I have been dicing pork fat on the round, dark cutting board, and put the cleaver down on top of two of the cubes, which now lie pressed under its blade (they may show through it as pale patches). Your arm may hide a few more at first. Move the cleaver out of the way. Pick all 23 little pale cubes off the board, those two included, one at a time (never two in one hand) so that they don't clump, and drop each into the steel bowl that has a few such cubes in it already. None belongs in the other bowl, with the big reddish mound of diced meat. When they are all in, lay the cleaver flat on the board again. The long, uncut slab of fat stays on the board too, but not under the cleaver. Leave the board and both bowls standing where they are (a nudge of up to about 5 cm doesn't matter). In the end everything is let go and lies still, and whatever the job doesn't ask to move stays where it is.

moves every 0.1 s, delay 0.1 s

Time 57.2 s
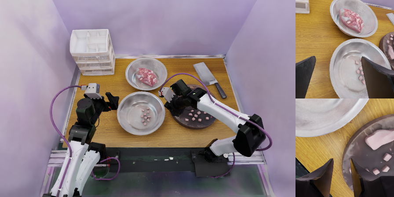C561 R542712353466591523550497587031 L456678356527524593594474479086

R542522484497476499500
R538525483497476500500
R526522483497480500500
R517523484497485501500
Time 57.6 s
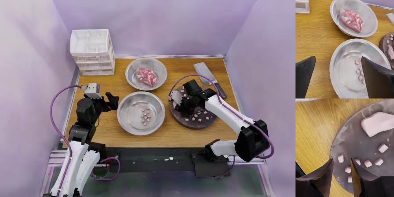C561 R555717352465592516536497593031 L456678356527524593594474479086

R510522486498488502500
R510524487498492503500
R508521491499494503500
R503518494500495504500
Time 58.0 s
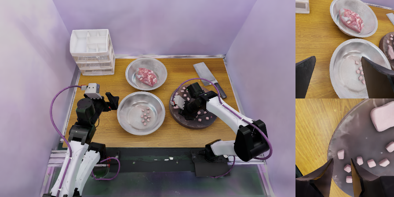C561 R560723349466593511528499596031 L456678356527524593594474479086

R499516495500496504500
R498516495500496504500
R499516494499497504500
R499517494499497503500
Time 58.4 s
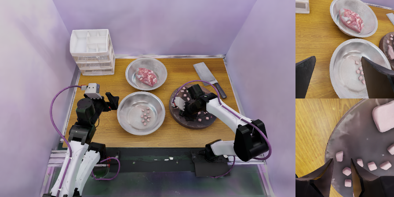C561 R560726350465593512526498597031 L456678356527524593594474479086

R499517493498498503500
R499516492498498503500
R499513492498498503500
R499510492498498503500
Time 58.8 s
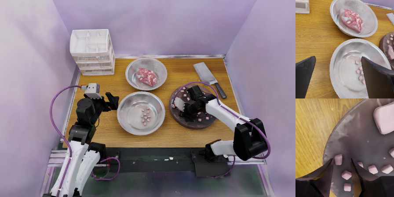C561 R560729350465593512526497597031 L456678356527524593594474479086

R499508492497498503500
R500508491497498503500
R500508491497498503500
R500507492497498502500
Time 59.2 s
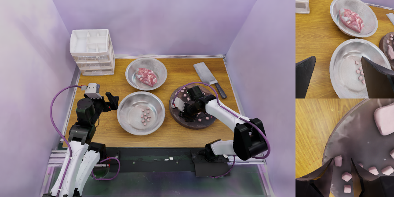C561 R560730350464592512526498597031 L456678356527524593594474479086

R499504495
R498501498
hold
hold
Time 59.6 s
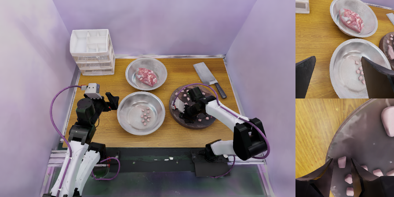C561 R560731348462592509524500597031 L456678356527524593594474479086

hold
hold
hold
R501500500500500500469
R501500500500500500469
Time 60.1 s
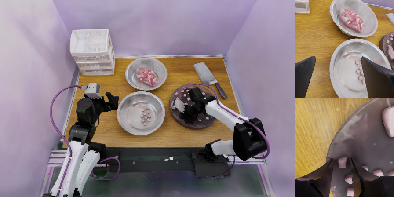C561 R560731348462592509524500597026 L456678356527524593594474479086

R501500500500500500481
R501500500500500500494
R501500500500500500494
R501500500500500500494
R498492500
R495484499
R485472499
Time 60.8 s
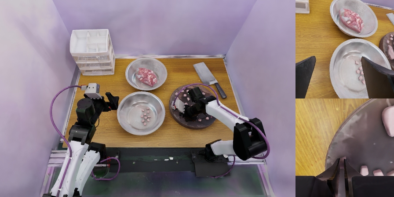C561 R560731348462592509524500597007 L456678356527524593594474479086

R474460500
R464456502502501501494
R462461501502503501494
R464471499500505500494
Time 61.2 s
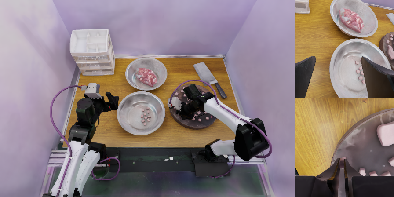C561 R552723348459591508520500598007 L456678356527524593594474479086

R464476499500506499494
R461480501500506498494
R459482502501506498494
R458484504501506499494
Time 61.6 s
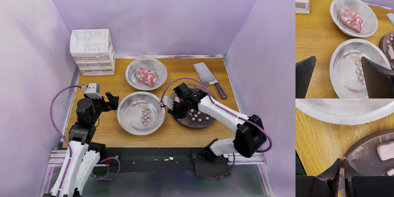C561 R540717346459591507519501598007 L456678356527524593594474479086

R458486505502506500494
R456488506503506500494
R453489507504506501494
R450490508505506502494
